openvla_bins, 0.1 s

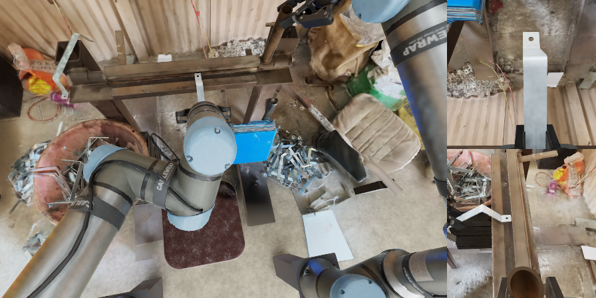R 132 -286 477, -70 18 69, -6 -98 20, 31. L -57 -106 602, -14 -32 94, -99 12 -11, 18. Camera 1286, 6 -34 -94

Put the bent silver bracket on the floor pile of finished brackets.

128 127 129 127 128 128 92 128 128 128 127 128 128 1
